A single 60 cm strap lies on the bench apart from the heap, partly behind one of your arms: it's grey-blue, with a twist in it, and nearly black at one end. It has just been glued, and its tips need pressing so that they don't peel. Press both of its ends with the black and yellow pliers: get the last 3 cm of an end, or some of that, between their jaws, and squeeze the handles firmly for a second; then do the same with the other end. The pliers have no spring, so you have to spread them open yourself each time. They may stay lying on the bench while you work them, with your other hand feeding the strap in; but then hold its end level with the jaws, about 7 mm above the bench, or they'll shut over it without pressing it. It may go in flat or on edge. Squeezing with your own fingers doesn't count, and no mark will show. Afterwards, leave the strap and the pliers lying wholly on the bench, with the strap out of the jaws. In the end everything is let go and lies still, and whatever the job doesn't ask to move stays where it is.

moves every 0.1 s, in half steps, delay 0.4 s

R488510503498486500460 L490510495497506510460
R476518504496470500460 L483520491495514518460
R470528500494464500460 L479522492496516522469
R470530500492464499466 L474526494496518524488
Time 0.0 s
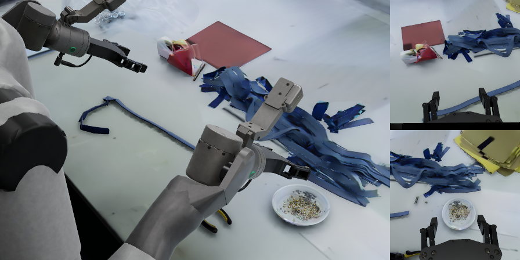C539 R544679446553559561576500434072e468665341 L470679531569557546555501416072e357668472

R468532501492462501478e563442445 L475528490494520526500e465442587
R468530501494462500491e564440453 L472528494496518528500e462424601
R472528500492462497500 L470526500500518528500
R470530502492462499500 L472526498498518526500
R474526502494464500500 L470528496496518526500
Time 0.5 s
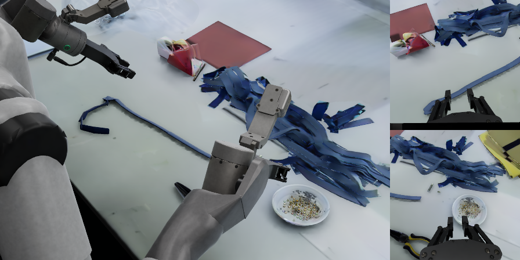C539 R536684448532561573592499461007e478657330 L465685527563572531540504409030e354662483

R472526502494464500500 L470528498498518526500
R472526502494462500500 L472528494496518526500
R472526504494462500500 L472528494496518528500e513420561
R474526504494464500500 L472526496496518526500e522420556
R471524506496464500500 L474524498496518526500
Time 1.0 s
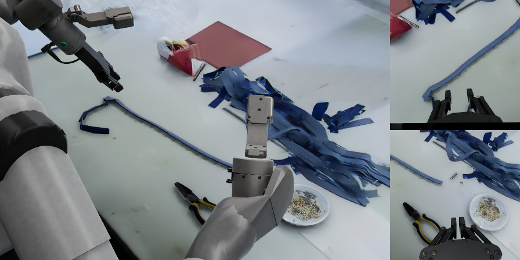C539 R527691448506564576600498494006e491645325 L458692524549585519523508403030e350643503

R474524504496464500500 L472524496496518526500
R474524504494464500500 L474524496496518526500
R471522508494462500500 L472524498498518526500
R471522510496462500500 L474524500498518526500
R475522508498468500500 L480524496496516520500
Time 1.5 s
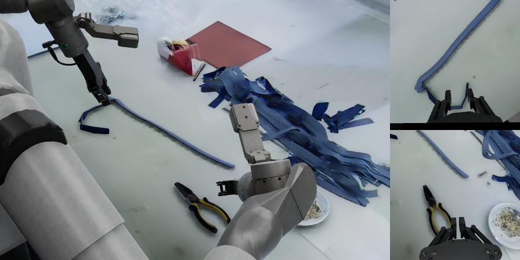C539 R519697449483567572597498525006e499642329 L452699521532595507507505400030e354628514

R481522507498474500500 L484522499499512516500
R486518505498480500500 L486520497497508512500
R490514505498490500500 L494516498500504506500
R492512503 L496512500
R492514501 L496512496e508480505
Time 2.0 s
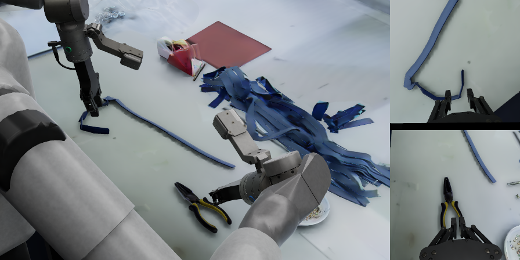C539 R511704450460570559583500556006e504643338 L445706519511599500491501400030e364615521

R492516501e506494500 L496512496e510476505
R490516501e506492498 L496510502
R496514498 L496510500
R498506500 L498508498
L498504500e504492502
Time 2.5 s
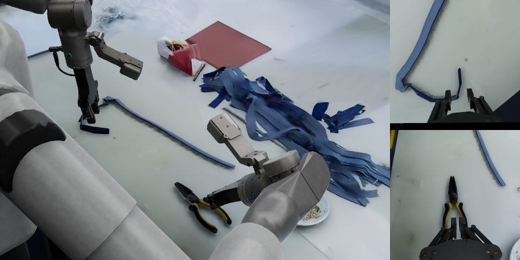C539 R509706451458571557580500560006e505644342 L444710518509600499489500401030e366613522

Le504490502
hold
hold
hold
hold
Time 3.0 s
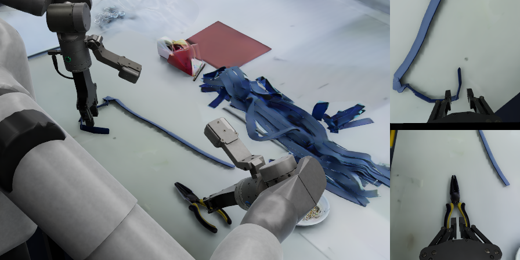C539 R509708450458571556580500560005e506643342 L443711518509600499489500401030e367612522

hold
L502506498
L504512496
L502510496
L500510496
L502512496e516484503
L500510494e518478505
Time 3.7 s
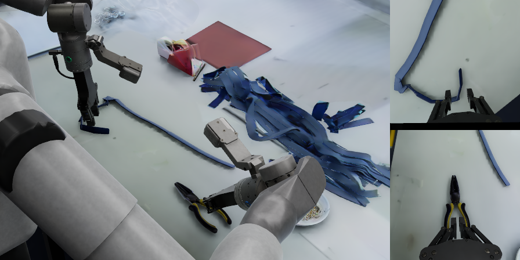C539 R508708451458571556580500560006e506643342 L444712518509600500489501401030e368611523

L502508502
L504510500500498500500
L502508496
L498508498
L498506500e510484503
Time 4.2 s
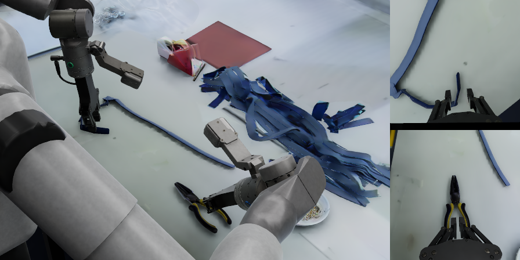C539 R508708451458571556580500560006e506643342 L444714517509600499489500401030e371609523

L496508500e512480503
L496506504
L496508502
L496508500
L496508500
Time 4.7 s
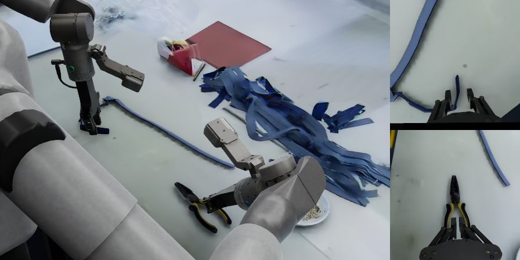C539 R508708451458571556580500560005e506643342 L444716516509600499490500401030e372609523

L496508502e508490501
L496510502e510486501
L496508502
L500500500
hold
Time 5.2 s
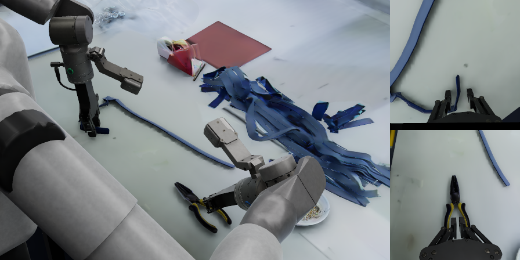C539 R508708451458571556580500560005e506643342 L443718516509600499490499401030e373608523

hold
hold
L498500500500500500489
L498500500500500500489
L500500500500500500492
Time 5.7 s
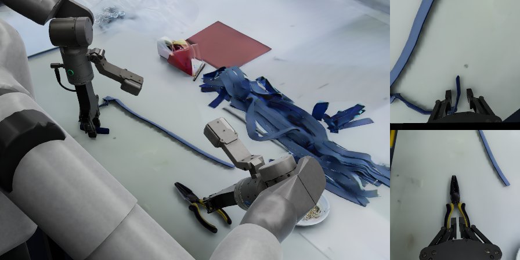C539 R508708451458571556580500560005e506643342 L444718517509600499490500401029e375606524

hold
hold
hold
hold
L500502500500500500491
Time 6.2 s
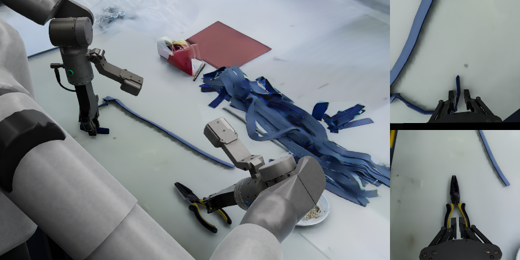C539 R508708451458571556580500560005e506643342 L443719517509600499490500401018e375606524

L500504500500500500491
L500506500500500500485
L500508500500500500490
L500506502
L500504502
Le510490501
Le508490501
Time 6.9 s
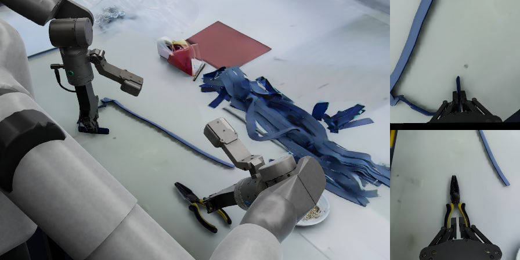C539 R508708451458571556580500560005e506643342 L444719516509600499490500401005e375606524

hold
hold
hold
hold
hold
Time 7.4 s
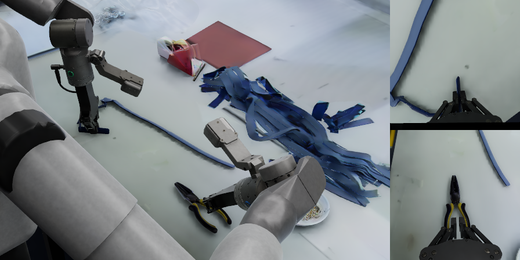C539 R508708451458571556580500560005e506643342 L444719517509600499490500401005e376605524

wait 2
R502510496 L504494494
R505520490 L509486491
R507528489 L520480482500504500496
R505528492500498500500 L530478478500508498496
R502528496 L536484471500518498496
R502526498 L539490469500524500496e548482500
R502516498500500500513 L541494465500526500496e556482499
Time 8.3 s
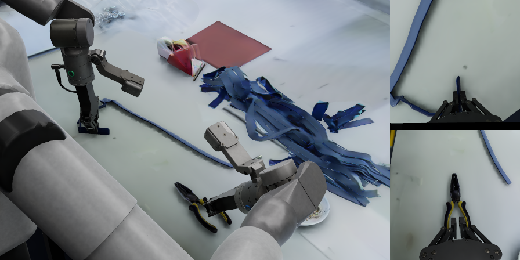C539 R509711449458571557580500560005e505644342 L445718515508600499490500401005e378605524

R500508500500500500513 L540496471502524500496
R502504500500500500515 L538498471500524500496
R502504498498500500508 L539500469500526500496
R502502498498500500511 L540500471500524500496
R502500500500500500507 L541498469500524500496
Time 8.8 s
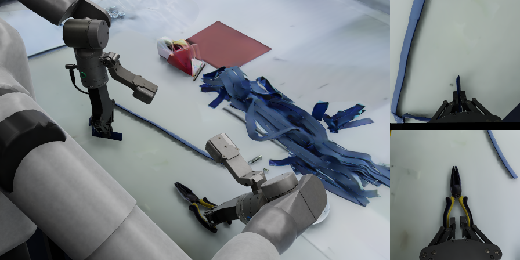C539 R509716449457570556579500561016e505645343 L454716507509600497471500404005e387602523

R500500500500500500505 L540498471500524500496
L539498469500526500496
R500482500e509486493 L538498471502526500496
R500466500e511480487 L539498469502524500496
R504466500 L541498469500524500496
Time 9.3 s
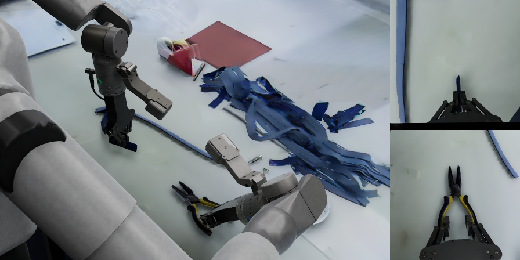C539 R509716449457571556579500561029e505645343 L463716500508600495453499412005e399601521

R502474500 L540498471500526500496
R500486504500500498540 L540498473502524500496
R498494506500500498540 L534498475502522500496e532508482
R498498506500500500529 L524498482500514500496e517512491
R496498506502500500510 L518502481498510500496
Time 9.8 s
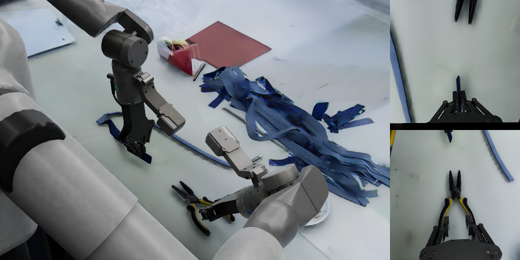C539 R509711449457571556579501561030e506643342 L474716491506600493432499427005e411600517

R496498506 L519502486500510500496
R496500506 L517502485500510500496
R498500506 L513502489500508500496
R498500504 L507502493
R498500504 L507504493
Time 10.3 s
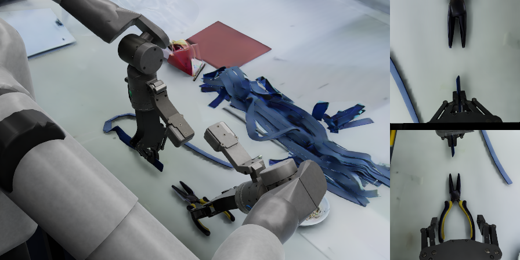C539 R508710450457571556579500561071e506642342 L480716486505600493423500436005e418601513

R498500506 L509506491
R496498506 L509506489
R498498506 L507502493
L504500496
Le498508502
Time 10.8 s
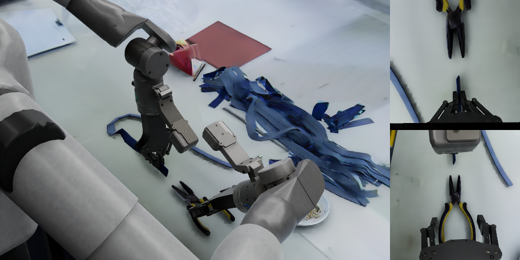C539 R508710451457571556579500561071e506643342 L482717483505600493421499439005e421602511

Le496508504
hold
L500498504
L500498504
hold
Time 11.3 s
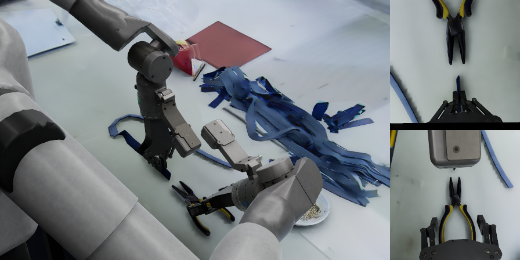C539 R507710452457571556579500561071e506643343 L483718482505600493420500440005e422603510

hold
hold
hold
hold
R498508498500502500500 L507504489
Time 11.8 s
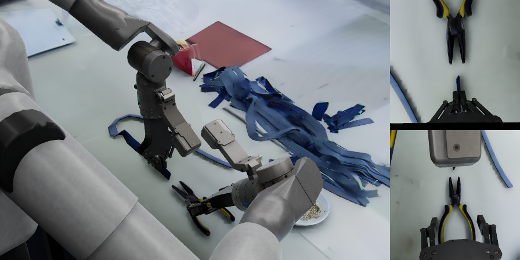C539 R507710452457571556579500561071e506643343 L483717482505600493421500439005e422603510

R498518498 L514506477500502500496
R496524496 L519504469
R498524496 L518502473
R500516496 L511500485
R500514498 L511500485
R500514498 L511500485
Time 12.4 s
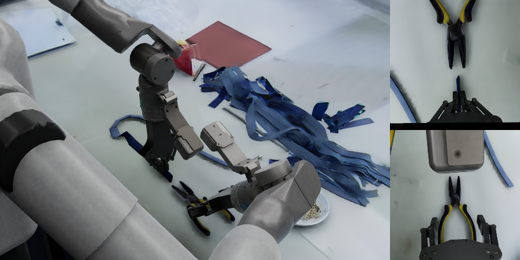C539 R507712452458571557580499560071e506644343 L485718480505600493420499440005e423604509

R498516498 L511500483
R500510498 L511500485
R500504498 L511500485
L511500485
L509502489
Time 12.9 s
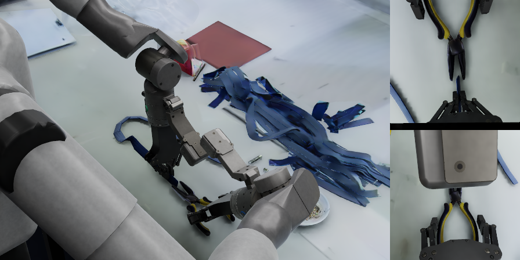C539 R507716452458571557580499560071e505645343 L488718476505600493420499440005e426605507

L507500493
L502500494
L502500496
L502500496
L502500496
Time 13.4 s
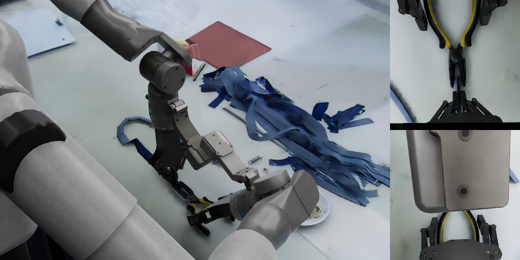C539 R507716452458571557580500560071e505645344 L489718474505600493420499440005e428606506

L502500496
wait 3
R500500500500502500460
R500500500500502500460
R500500502500500500460
R500500502500500500460
R500500502500500500460
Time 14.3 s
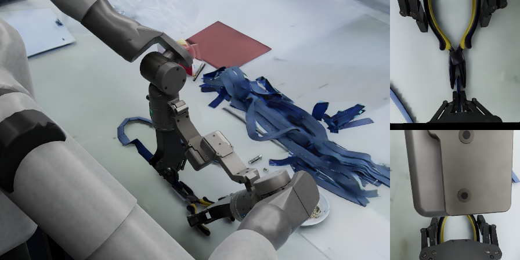C539 R507716451458571557580500560060e505645344 L490718474505600493420500440005e428606505

R498500502500500500460
hold
hold
hold
hold
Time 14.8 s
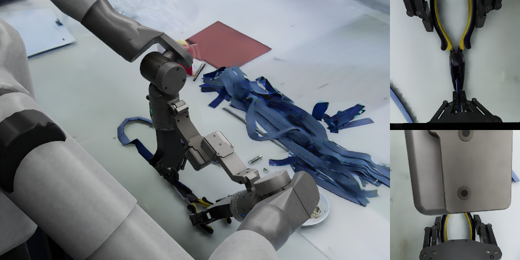C539 R507716451458571557580500560058e505645343 L490718474505600493420500440005e428606505

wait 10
R500500500500500500507
hold
hold
hold
hold
R500500500500500500514
hold
R500494500 L491500511
R500490500500500500496 L482500525
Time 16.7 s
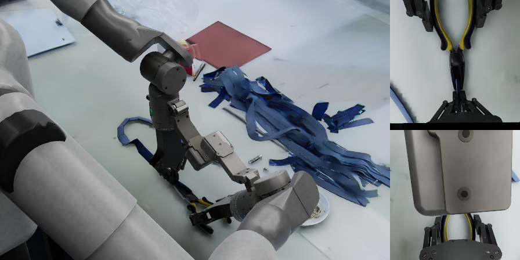C539 R507716451458571557580500560059e505645343 L490718474505600493420500440005e428606506

R502480498500500500495 L471500538
R504470498 L467500539
R504470498 L456502521
R504476498 L449502506
R504488496500500500460 L450502494
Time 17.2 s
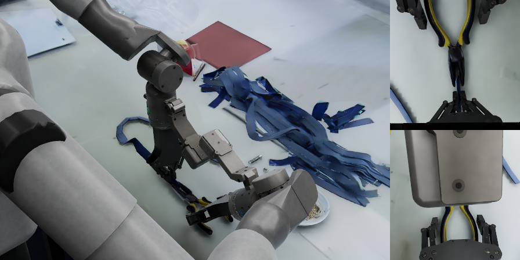C539 R506715452458571557580500560068e505645343 L488718475505600492420499440005e426606507

R504496496500500500460 L460500495
R504498494500500500460 L478498498502500500514
R504498494500500500472 L492498503502500500511
R504500494500500500483 L500494506500500500523
R502500494500500500494 L499492508500498500516
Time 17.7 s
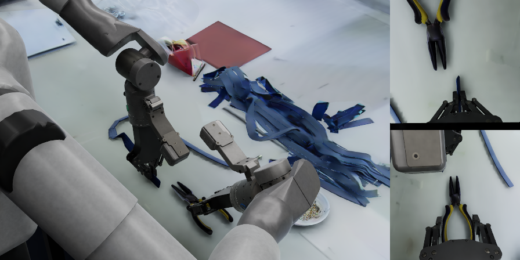C539 R507710451458571557580500560036e506643342 L476719477505600492420500440005e419604512

R505500492 L507480511502498500510
R504500494 L515470511
R504500494 L543474518500492498500
R504500494 L564486525500484498500
R504500494 L547494520502488500500
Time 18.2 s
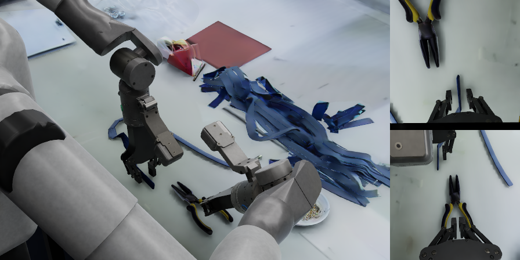C539 R508710451458571557580500560005e506643341 L475717477505600492419499441028e418604513

R502500494 L545498518502488500500
R502500494 L559502521500482500500
R502500496 L562502523500482500500
R502500496 L560502523500482500500
R504500496 L566502525502480500500
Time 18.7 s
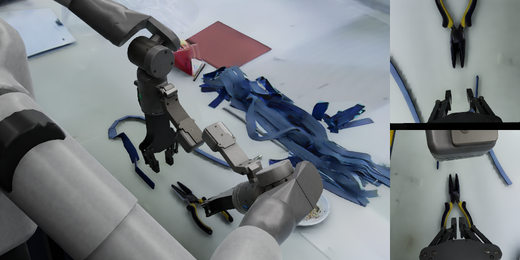C539 R508710450458571557580499560005e506642341 L486713480505600493425499434029e423603509

R502500496 L560502523502482500500
R502500496 L551502518500486500500
L543502520500488500500
L539502519502488500500
L531502517502490500500
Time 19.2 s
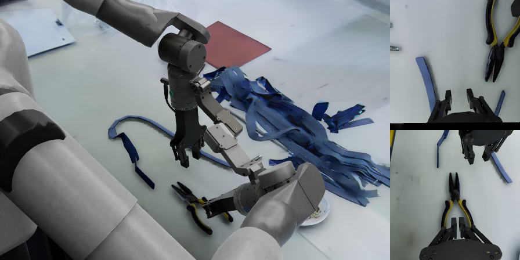C539 R509710449458571557580500559005e506642341 L502713485507600494436500423029e431607502

R502500498 L523502514502492500500
L517502513
L515502509500496500500e505518488
R500500498 L513502509500496500500e505518488
L514502505500494500500
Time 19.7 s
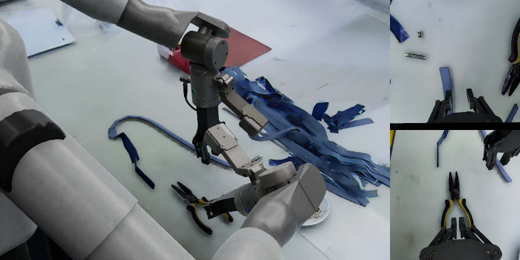C539 R509710449458571557580500560005e506642340 L511714487507600494443500418029e437610495

R500500498 L513500507502494500500
L511500509
L503500508
L501500508
L500500506
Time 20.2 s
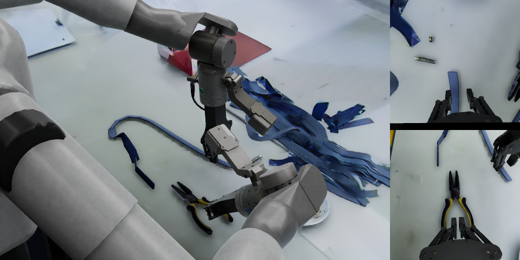C539 R509710449458571557580500559005e506642340 L515714488508600495445500417029e439613492

L500500506
L498502506
L498502506
L500500504
L500500504
